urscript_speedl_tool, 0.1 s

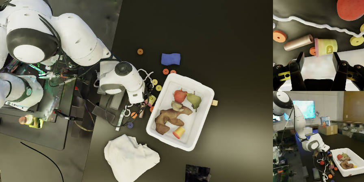R 52 1064 122, 31 92 -26, 62 1 78, 62. Camera 1139, 0 99 16, 100 0 0

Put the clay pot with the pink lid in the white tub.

speedl(in_tool([0.003, 0.003, 0.004, 0.00, 0.00, 0.00]), a=5)
rq_move(74)
